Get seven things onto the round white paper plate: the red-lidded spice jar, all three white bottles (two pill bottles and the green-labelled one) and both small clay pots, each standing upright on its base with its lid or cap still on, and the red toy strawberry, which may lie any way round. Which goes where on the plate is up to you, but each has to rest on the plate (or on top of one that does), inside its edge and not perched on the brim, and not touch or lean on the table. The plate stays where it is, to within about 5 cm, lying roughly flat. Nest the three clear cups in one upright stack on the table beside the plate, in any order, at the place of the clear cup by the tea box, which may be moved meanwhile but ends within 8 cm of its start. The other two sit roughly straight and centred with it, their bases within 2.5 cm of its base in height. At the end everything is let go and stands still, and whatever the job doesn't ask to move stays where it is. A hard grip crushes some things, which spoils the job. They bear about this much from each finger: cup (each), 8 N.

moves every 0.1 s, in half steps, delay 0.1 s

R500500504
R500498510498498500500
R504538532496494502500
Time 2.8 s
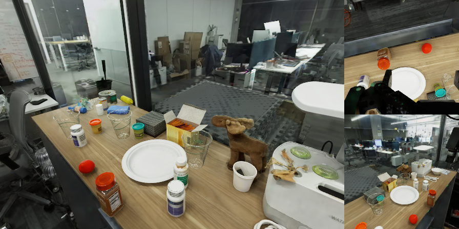C527 R430519323506599516442491581082e355453216

R506576554494490502500
R508622578490486502482
R508654592488482504482
R508670600486482506485
R508674604486480508495
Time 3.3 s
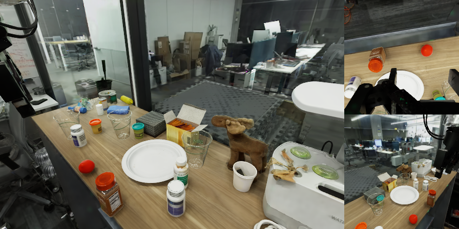C527 R431535333506599512437495578066e363445227

R510674606486480510500
R512674608486480508500
R516678606486480508500
R518684602486484506500
R518650582490490506500
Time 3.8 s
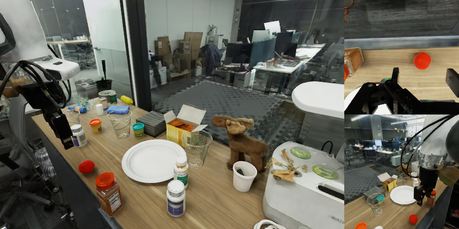C527 R431567349503600504428499569064e386436256

R516616564494494506500
R514564544
R514524528
R514500518
R514490510
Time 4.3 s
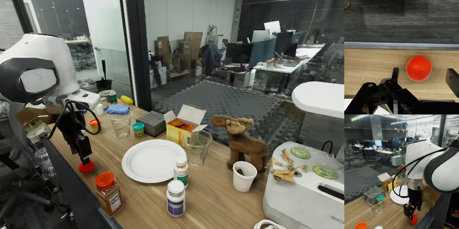C527 R431586357498600499425499566064e403441277

R512490506
R510492504
R508492502
R506494500
R502496500
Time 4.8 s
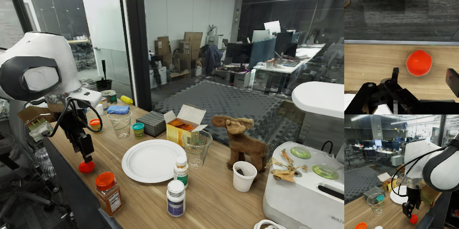C527 R433585358499600500425499566064e404441277

hold
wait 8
R500514498
R500526500
R500552502
R500576508
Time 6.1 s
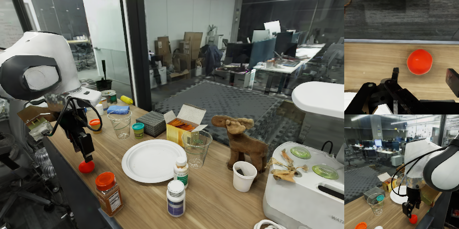C527 R433585358500600500425500566064e404441277

R500584510
R500582512
R500562514
R500542516
R500526518
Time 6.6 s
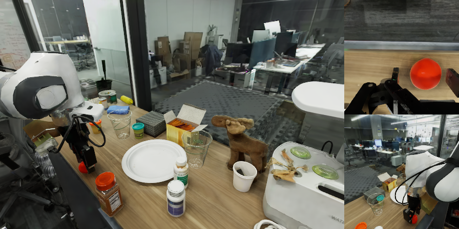C527 R433596357500600500425500566064e410445283

R500518516
R500516514
R500516514
R502516512500500500460
R502516512500500500460
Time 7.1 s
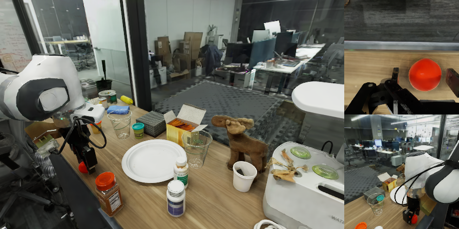C527 R433597358500600500425500567062e411445284

R500512512500500500460
R500506508500500500460
R498490502500500500460
R496476494500502500460
R510444494500512500460
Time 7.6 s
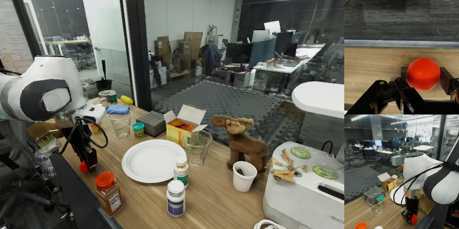C527 R433598359500600500425500566044e411446285

R522412496500522500490
R558402506498548502490
R588404516498570502490
R612432524498588502490
R622462531498596504490
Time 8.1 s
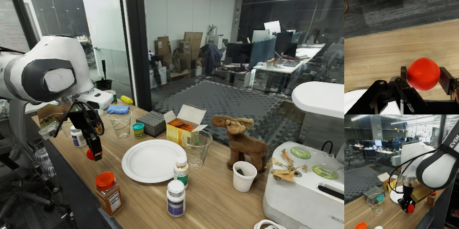C527 R443586363502600501444500583044e409444281

R624486537498600506490
R622504545498600508490
R606530544498590510490
R590548544498578510490
R554552532498554510490
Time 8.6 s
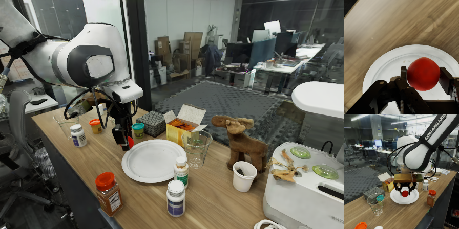C527 R467582369504600501502499600044e415448286

R524548524498532508490
R502530516498516508490
R492512512498508506490
R490498508500506506490
R490494504500504506490
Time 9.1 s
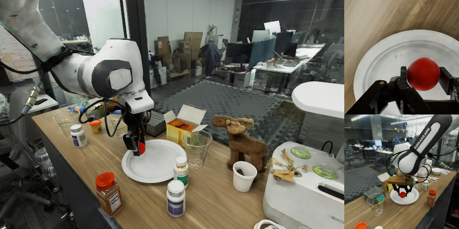C527 R473590372502600500519500598044e421454292

R490494502500504506490
R490494500500504506490
R490494498
R492496498
R496496496
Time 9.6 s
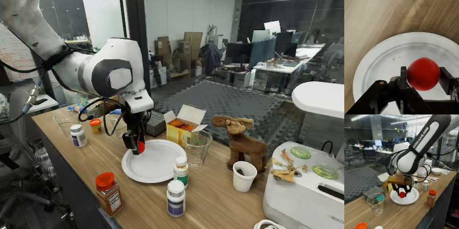C527 R473590373501600500522500598044e421454293

R498496496
R500496496
R500496498
R500496498
hold
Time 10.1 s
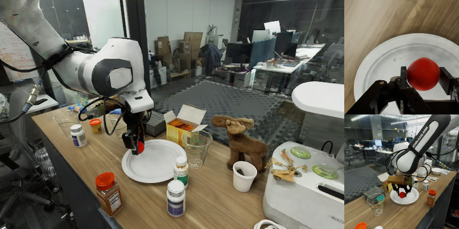C527 R472590373500600500521500598044e421454293

hold
hold
hold
hold
hold
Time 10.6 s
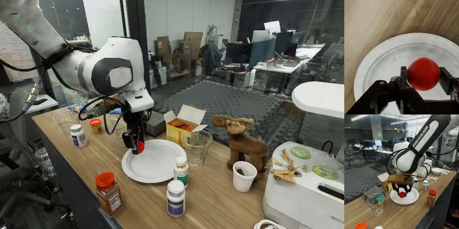C527 R472589373500600500521500598044e421454293

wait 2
R498510498
R498518498
R500536498
R502552500
R504554504
R506550510
R508538512
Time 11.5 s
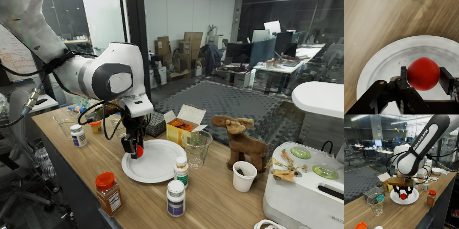C527 R472593371499600498521502598044e422455293

R508526514
R508518516
R510514516
R510514516
R508514512
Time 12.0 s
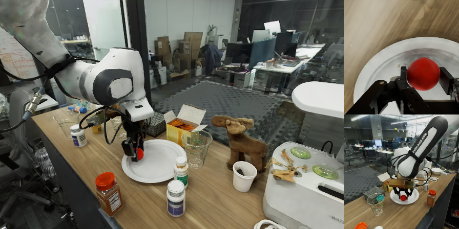C527 R472596371499600499521501598044e423456295

R506512508
R506508506
R504502504
R504500502
hold
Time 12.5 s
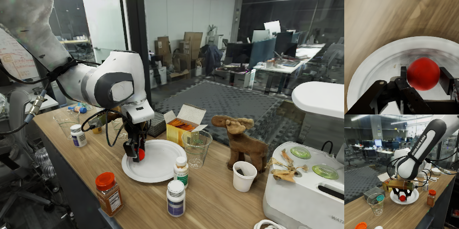C527 R472597372500600500521500598044e423457296

hold
hold
hold
R498488496498498498514
R496474492498498500513
R494444490498500500513
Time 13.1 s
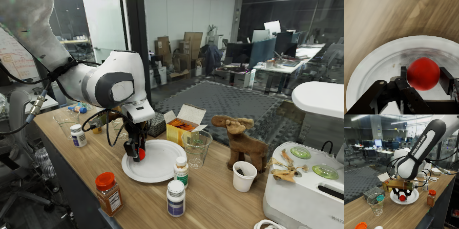C527 R473597373500600500521500598046e423457295

R492414488498500500507
R482370492498496500500
R470338498498492502500
R430328528498476502500
R394330556498462504500
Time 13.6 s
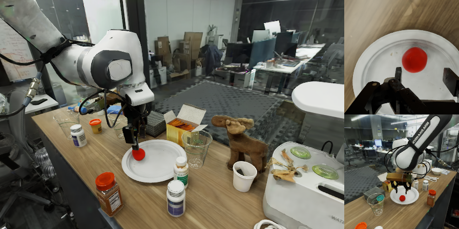C527 R473582375502600501518499598057e419452291

R358374583498448504514
R342416599496440504514
R338458607496434504511
R346484609496432504500
R356510613494432502500
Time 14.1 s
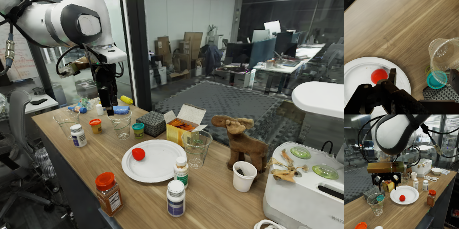C527 R446562393501600502483498598071e409448290

R362530617494432502500
R376566613494438502500
R388596606494442502500
R428608576496460502500
R460606552498474502500
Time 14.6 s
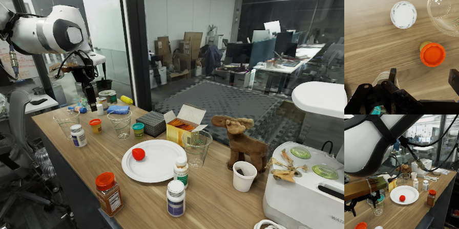C527 R420571413501600500445500583070e407456303

R490574532500488502500
R504542520500494502500
R506510514
R504492510
R504486506
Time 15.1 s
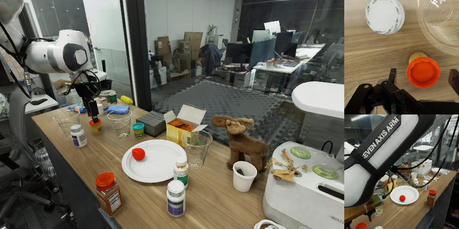C527 R416585418500600499439501579070e408465312

R502488502
R502490500
R502490498
R500492498
R500492496
R500494496
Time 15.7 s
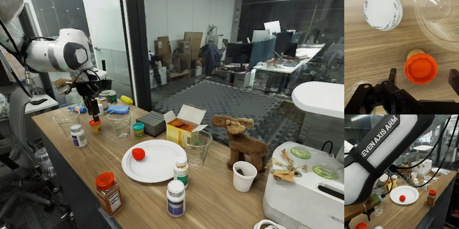C527 R417584419500600500438500579070e408465312

R500494496
R500494494
R500496494
R498496494
R498496494
R498498494
R500498496
R500500496
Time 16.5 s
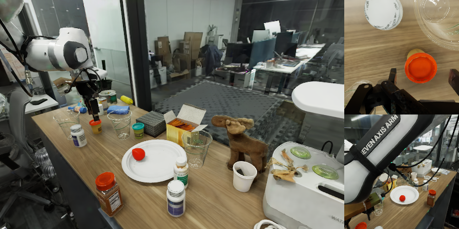C527 R417583419500600500438500579070e409465312

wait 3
R500510500
R500518502
R500532506
R500546510
R500550516
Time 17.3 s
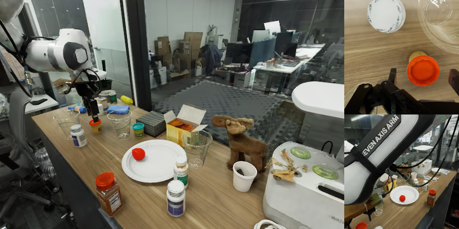C527 R416585418500600498438501578070e409465312

R502552520
R502542524
R504532524506502500500
R506522526506502500500
R506518526506502498500
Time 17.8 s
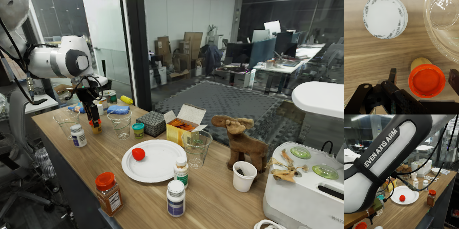C527 R416590417500600497437502578070e409467314

R506516524506502498500
R506516524506502498500
R504516520504502498460
R502512516502502500460
R500504512502502500460
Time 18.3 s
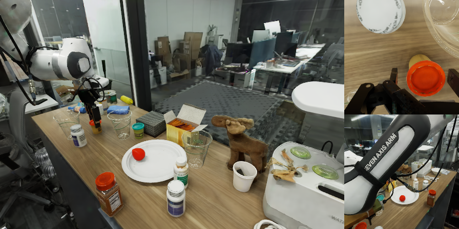C527 R417592419500600499438500578063e410468314

R498496508500502500460
R498480500500502500460
R496470492500502500460
R496442486498502500460
R494414480
